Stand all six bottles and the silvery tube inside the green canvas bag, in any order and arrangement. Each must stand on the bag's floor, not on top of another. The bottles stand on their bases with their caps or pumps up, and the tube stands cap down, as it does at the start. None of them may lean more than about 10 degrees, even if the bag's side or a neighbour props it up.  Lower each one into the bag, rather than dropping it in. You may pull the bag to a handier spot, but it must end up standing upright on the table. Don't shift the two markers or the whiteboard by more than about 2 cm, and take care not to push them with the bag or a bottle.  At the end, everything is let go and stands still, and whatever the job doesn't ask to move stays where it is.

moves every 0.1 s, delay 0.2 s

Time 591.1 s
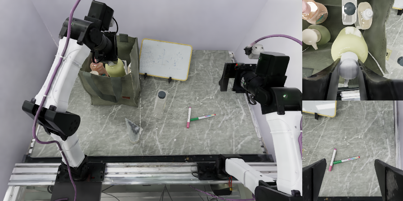C559 R580636354499557582600498503088 L462636375508582557600491498030

L508535513493501502490
L507537511492501502490
L507537510492501502490
L507536509493501502490
L507536508493501502490
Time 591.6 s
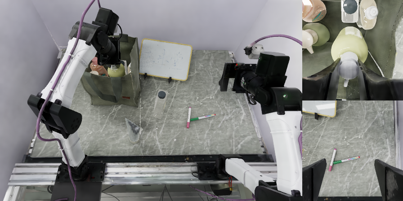C559 R580636354499557582600498503088 L463645378506585552600493499030

L507537507493501502490
L507538506492501502490
L506538506492500502490
L506539505492500503490
L505539504493500503490
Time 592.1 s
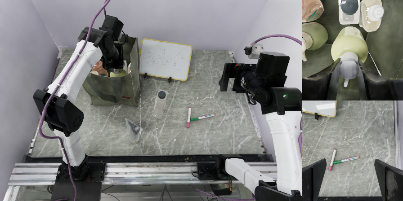C559 R580636354499557582600498503088 L464655380505588548600495499030

L505539502493501503490
L504538502493500503490
L503536503494500503490
L502530503495500503490
L502528502495500503490
